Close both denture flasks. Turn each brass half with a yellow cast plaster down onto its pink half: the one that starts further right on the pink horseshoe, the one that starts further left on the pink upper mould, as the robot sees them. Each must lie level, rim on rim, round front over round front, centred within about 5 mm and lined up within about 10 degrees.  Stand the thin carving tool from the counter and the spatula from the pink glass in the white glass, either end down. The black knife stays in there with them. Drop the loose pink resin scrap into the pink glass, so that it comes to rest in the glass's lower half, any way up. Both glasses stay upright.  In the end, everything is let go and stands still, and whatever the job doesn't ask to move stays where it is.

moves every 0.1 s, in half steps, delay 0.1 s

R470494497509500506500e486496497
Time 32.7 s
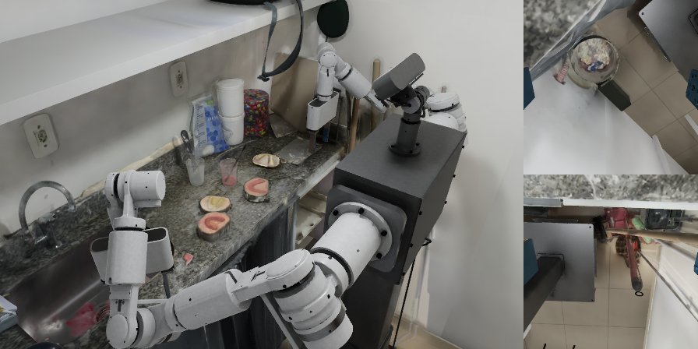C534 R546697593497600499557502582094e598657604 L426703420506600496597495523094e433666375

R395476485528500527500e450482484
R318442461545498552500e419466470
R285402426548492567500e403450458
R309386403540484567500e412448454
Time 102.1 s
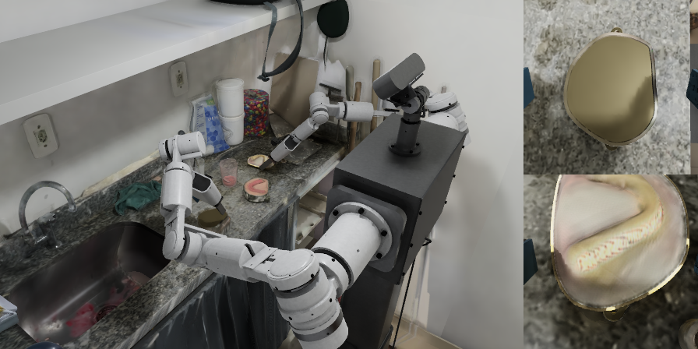C534 R498728614444577531548499588095e610664604 L453707517524588542583504444095e450659422

R495498503500502500500
R497498503
hold
hold
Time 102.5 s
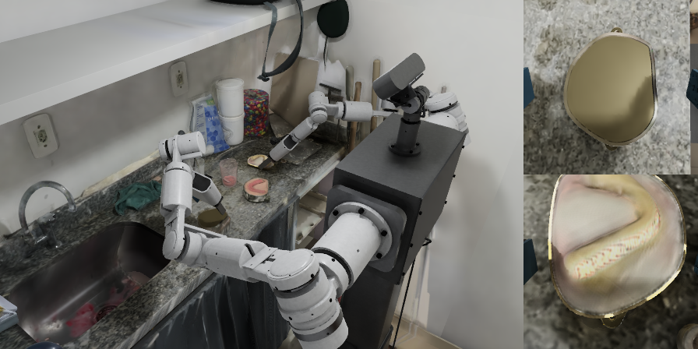C534 R498727615444577532549499587095e609664604 L453707517524588542583504444095e450659422

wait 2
R493508503e497504497
R482520508500494500500e493508496
R481522510500490500500e495506497
R492510506e499504498
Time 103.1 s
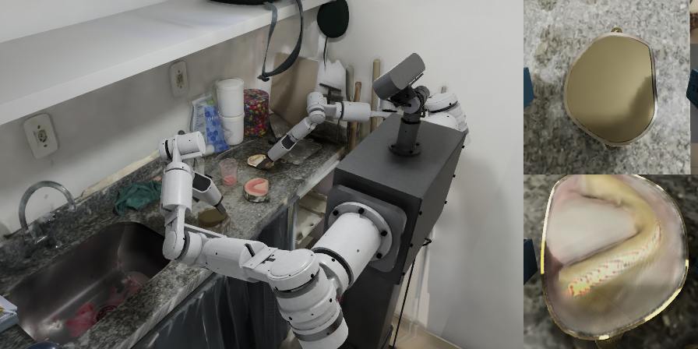C534 R495729617443576531546499589095e608665603 L453707517524588542583504444095e450659422

hold
hold
hold
hold
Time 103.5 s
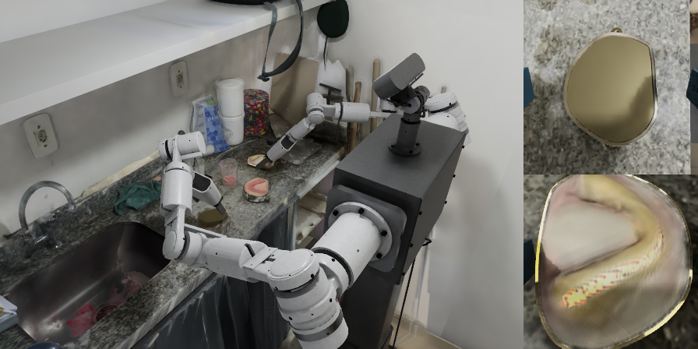C534 R494729617443576530545499589095e608665603 L453707517524588542583504444095e450659422

R500502498e498500500
R500504498e498500500
R502504499499500498500e498500500
R502504499e498500500
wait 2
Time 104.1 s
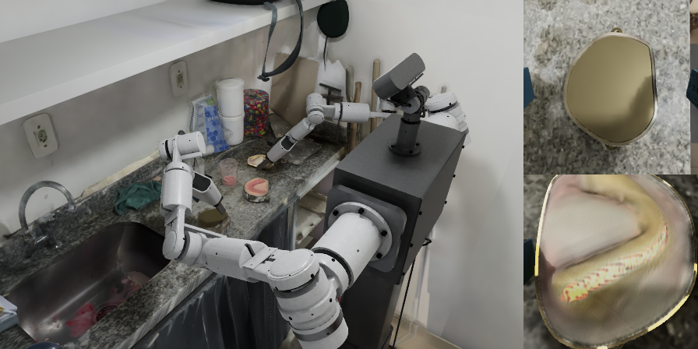C534 R495730616444577529545499589095e608665603 L453707517524588542583504444095e450659422

hold
hold
R500500500500500500460
R500500500500500500460
R500500500500500500460
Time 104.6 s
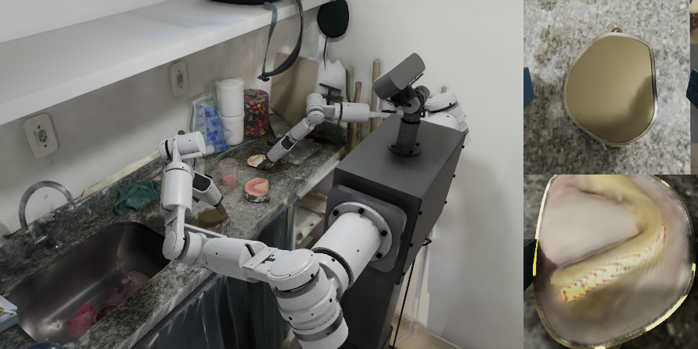C534 R495730616444577529545499589088e608665603 L453707517524588542583504444095e450659422

R500500500500500500460
R500500500500500500460
hold
R491478486502494500490e496492501
R471422448506476499490e482470506
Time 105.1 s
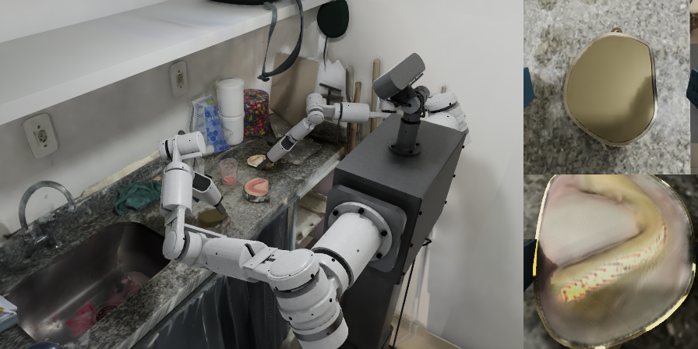C534 R495730616444578529545499590089e607664603 L453707517524588542583504444095e450659422

R460370408513456497490e467444509
R464346391517446498490e463430510
R483362397519450496490e470434507
R496412431515466497490e479456503
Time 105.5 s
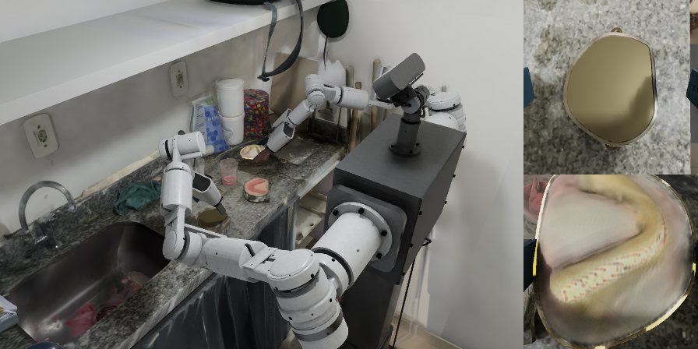C534 R489705597439577517513488598088e602655605 L453707517524588542583504444095e450659422

R498464475506488499490e492482500
R501494496
R500500500
hold
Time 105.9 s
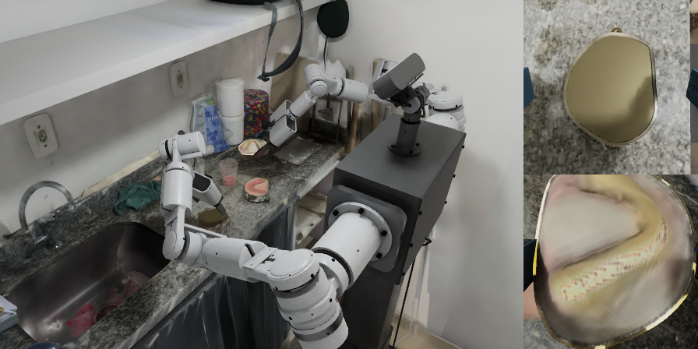C534 R488697590438577514503484599088e599650605 L453707517524588542583504444095e450659422

hold
R488484474500492500490e486494497
R462446409502470500490e449478482
R445402333506448499490e408458464
R450376278509432498490e384442444
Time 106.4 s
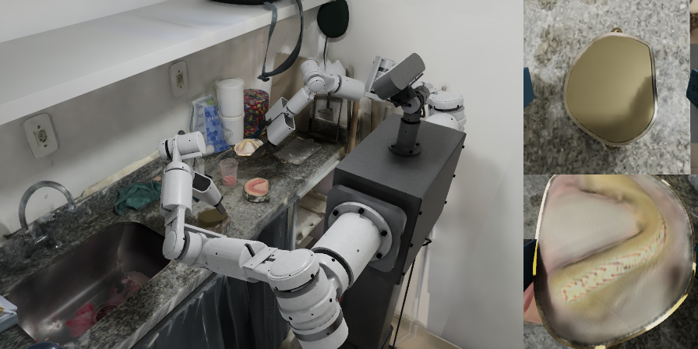C534 R483689577437577506487482598088e592646602 L453707517524588542583504444095e450659422

R477376268513428499490e389432432
R501398295512436501490e411438434
R511440375508458500490e449460455
R506478450504484499490e480482481
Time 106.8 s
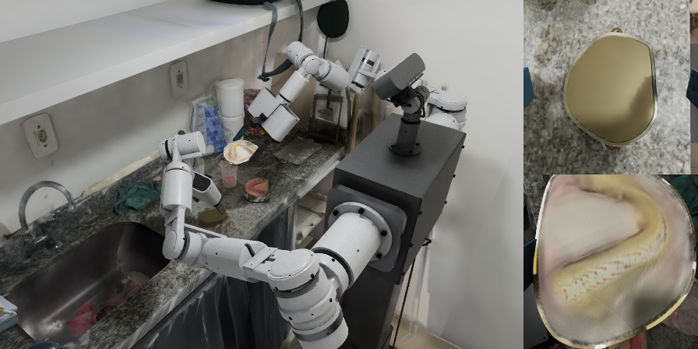C534 R479666533440578482443475578088e572635590 L453707517524588542583504444095e450659422

R502496490
hold
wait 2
L507486504505506495500e498498500
L516450510522518485500e495506488
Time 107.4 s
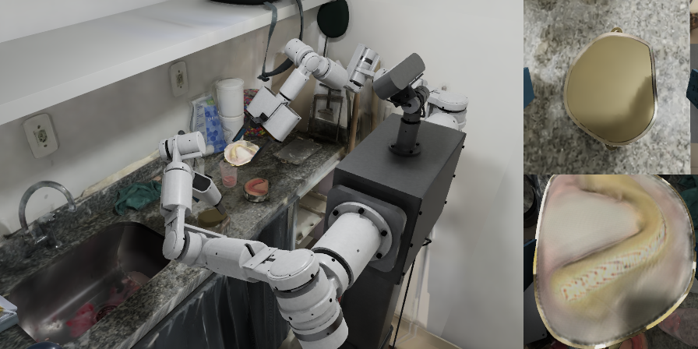C534 R480664530441578481440474576088e570632588 L454707517526587542582503443095e450659422

L517422514536522480500e491514479
L510432511530516485500e492514482
L503472503514506495500e496506491
L500496500
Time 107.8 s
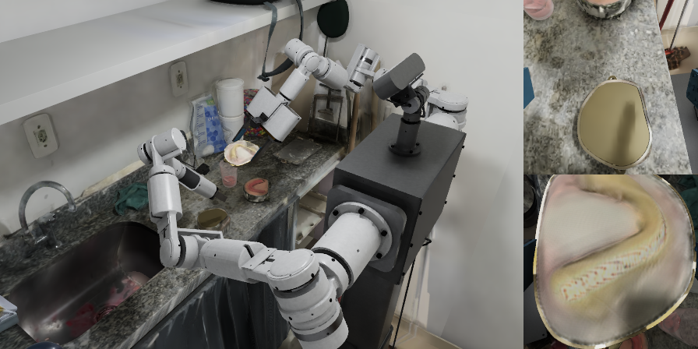C534 R480664530441578481440474576088e570632588 L456694519540574554575507434095e448660419

hold
hold
hold
L510488502505504495500e500500500
L530456505518516484500e500504498
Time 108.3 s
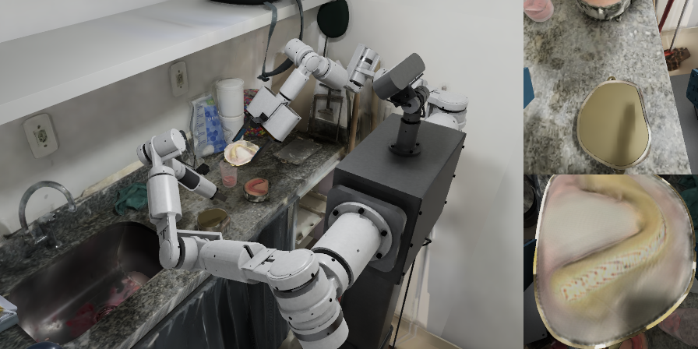C534 R480664530441578481440474576088e570632588 L457694519541573554574507433095e448661418

L548418507537526476500e502508499
L553384509550528471500e503514495
L545368502556526470500e505512497
L526378496553520476500e505510497
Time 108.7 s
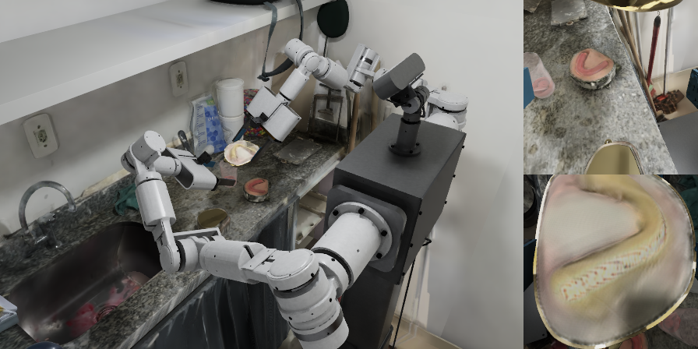C534 R480664530441578481440474576088e570632588 L466674521563546563563517424095e448663417

L512422495534510486500e502506499
L505470497512504495500e502504500
L500494500
L500500500
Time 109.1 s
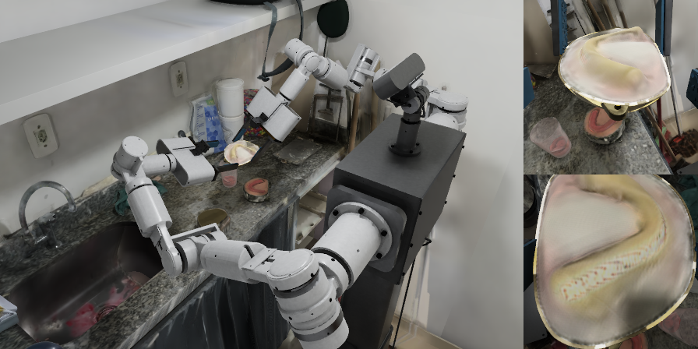C534 R480664530441578481440474576088e570632588 L468661520571527565560527424095e449664417

hold
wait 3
L505502503e503504503
L514504511e507506506
L515504514e508504508
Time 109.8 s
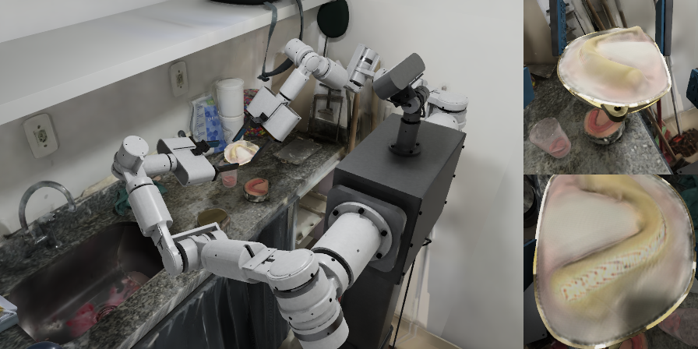C534 R480664530441578481440474576088e570632588 L469661520571527565559527424095e449664418

L507502506e503502503
hold
hold
hold
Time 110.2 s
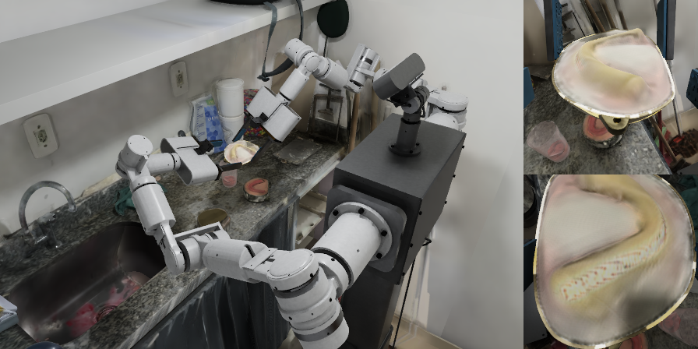C534 R480664530441578481440474576088e570632588 L471661522571527565559527424095e451664419

hold
L513508513e508504508
L537520535e524512520
L542522539e525512522
L522512520e512506511
L503504503
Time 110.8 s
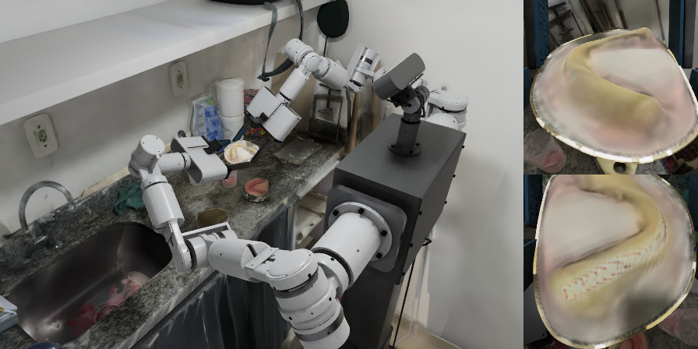C534 R480664530441578481440474576088e570632588 L477664527571527565559527424095e454666422

hold
hold
hold
L500500500500500498460
L502500500500500498460
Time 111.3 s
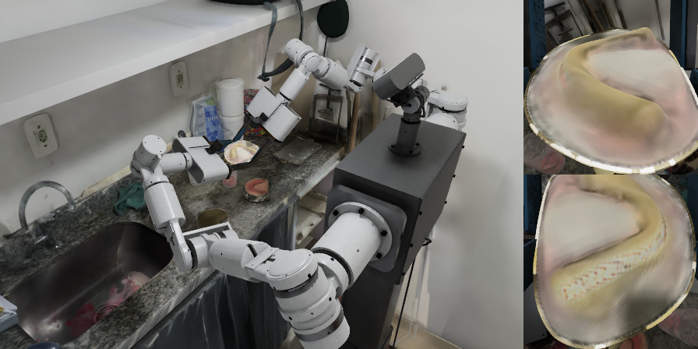C534 R480664530441578481440474576088e570632588 L477665528571527565559527424092e454666422

L500500500500500500460
L500500500500500500460e493496494
L500500500500500500460
hold
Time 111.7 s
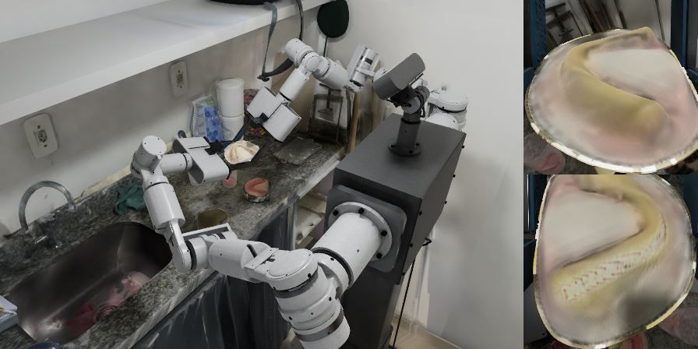C534 R480665530441579481440474576088e570632588 L477665528571526565559527424089e454666422

hold
hold
hold
R500500500500500500514
R500498500500500500506
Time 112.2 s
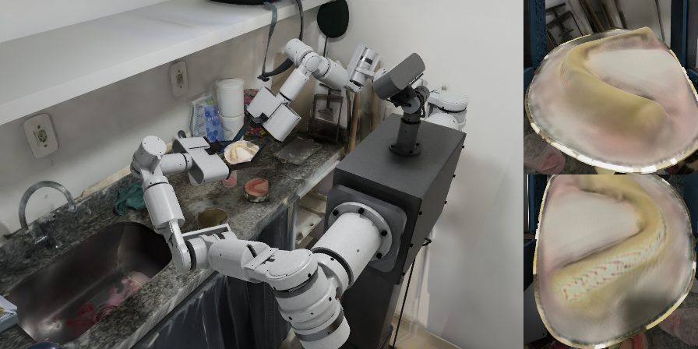C534 R480664530441578481440474576089e570632588 L477665528571526565559527424089e454666421

hold
hold
hold
hold
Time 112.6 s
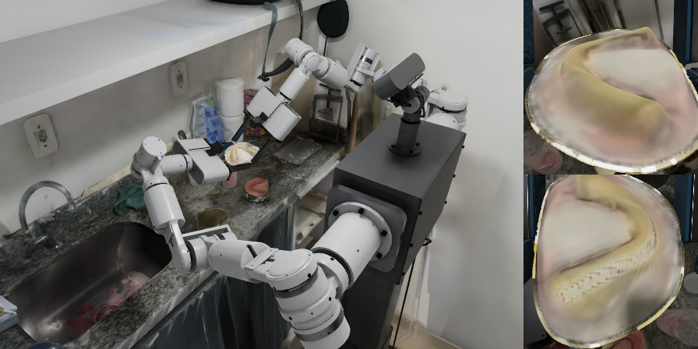C534 R480664530441578481440474576095e570631588 L478666528572527565559526424089e454666421

R517476506e510488509
R554432517e527462523
R561426519e533456524
R528464511e520478513
R505492505
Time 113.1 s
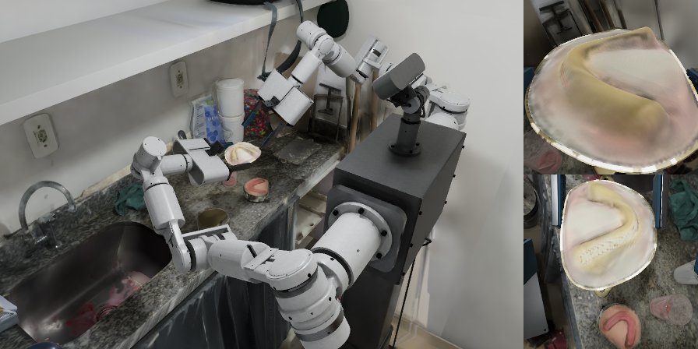C534 R488652532440577481441473576095e574625591 L478666528572527565559526424089e454666421

hold
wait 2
R500500500501496502500 L500500500470488472490
R500500500505492503500 L500500500439478444490
R500500500506492501500 L500500500434476439490
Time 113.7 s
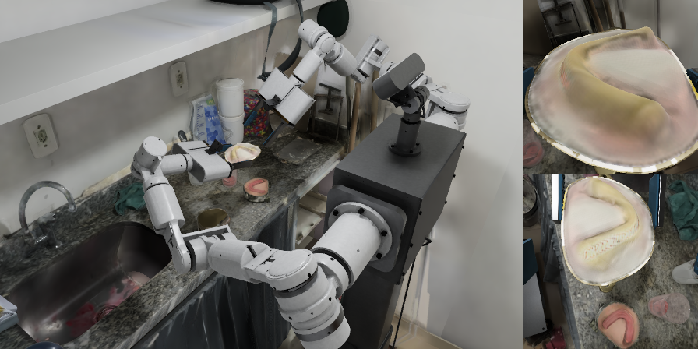C534 R489652533440577481439471574095e575625592 L478666528572527565566503425089e453666421

R500500500506492501500 L500500500434476441490
R500500500508490502500 L500500500434476441490e482492488
R500500500507490504500 L500500500434476439490e481492483
R500500498505492503500 L500502500434476439490
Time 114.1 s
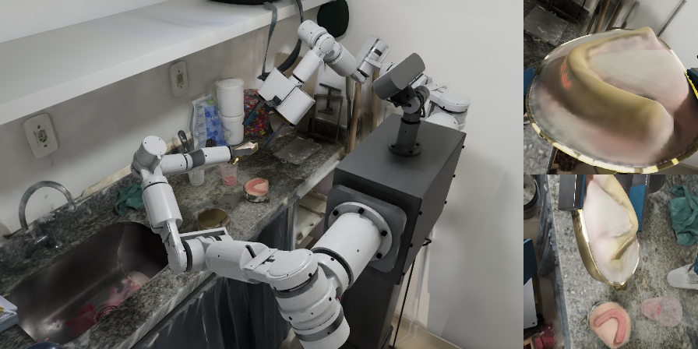C534 R489652533440578481435467569095e575625592 L478666528572527564564437455089e451665420

R500500500506492501500 L500500500434476441490
R500500500508490502500 L500500500436476442490
R500500500507490504500 L498500500436474440490
R500500500505492503500 L498500500434476439490
